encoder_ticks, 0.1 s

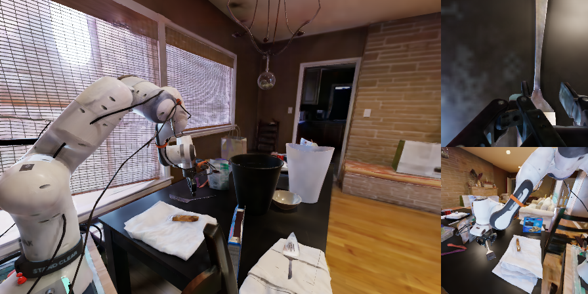R joints -11 40 32 -110 -46 143 -105, 604 200 44, 13 -7 -99, -41 -91 1, 39. Camera 1 -601 537, 70 68 -21, 70 -71 2
1924,2507,2407,802,1530,3672,852,39

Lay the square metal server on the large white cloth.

1941,2543,2383,826,1496,3691,871,40
